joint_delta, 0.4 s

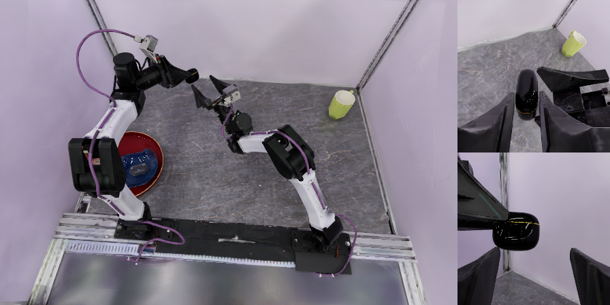R joints 44 137 87 87 1 -2, 452 132 272, 58 54 61, 68 -73 0, 71. L joints 3 92 71 16 49 -23, 459 195 308, 70 -72 -4, -63 -64 45, 22. Camera -191 6 919, 50 3 -87, 7 -100 1

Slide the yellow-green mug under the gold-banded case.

R444448447237523491501 L554436485486567500478
